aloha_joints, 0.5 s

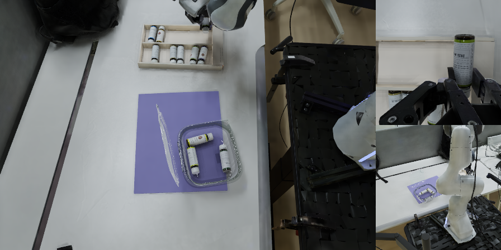R joints -27 30 -13 -128 -16 166 -115, 432 -389 81, 1 -26 -97, -100 -3 -1, 22. Camera 436 378 842, 3 -46 -89, -100 -7 0
[-0.474, 0.530, -0.224, -2.232, -0.279, 2.901, -2.011, 0.27]

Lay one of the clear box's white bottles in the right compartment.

[-0.446, 0.551, -0.252, -2.216, -0.279, 2.902, -2.003, 0.00]
